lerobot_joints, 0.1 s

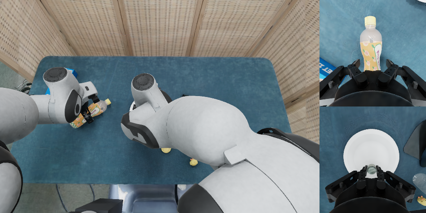R joints 22 28 8 -123 -7 151 -2, 489 35 41, -1 0 -100, -14 -99 0, 29. L joints -1 21 9 -136 2 153 15, 484 329 46, -6 6 -100, -81 -59 1, 85. Camera 228 -27 844, 36 1 -93, 4 -100 1
{"right_j1.pos": 22.1, "right_j2.pos": 28.2, "right_j3.pos": 7.8, "right_j4.pos": -123.3, "right_j5.pos": -7.1, "right_j6.pos": 151.0, "right_j7.pos": -1.9, "right_grip.pos": 35, "left_j1.pos": -1.5, "left_j2.pos": 20.5, "left_j3.pos": 9.5, "left_j4.pos": -136.3, "left_j5.pos": 1.9, "left_j6.pos": 153.4, "left_j7.pos": 14.7, "left_grip.pos": 100}

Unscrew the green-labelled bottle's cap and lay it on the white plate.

{"right_j1.pos": 22.5, "right_j2.pos": 30.6, "right_j3.pos": 7.4, "right_j4.pos": -122.3, "right_j5.pos": -7.6, "right_j6.pos": 152.3, "right_j7.pos": -1.4, "right_grip.pos": 0, "left_j1.pos": 0.6, "left_j2.pos": 22.9, "left_j3.pos": 7.6, "left_j4.pos": -136.0, "left_j5.pos": -1.1, "left_j6.pos": 157.2, "left_j7.pos": 16.1, "left_grip.pos": 100}
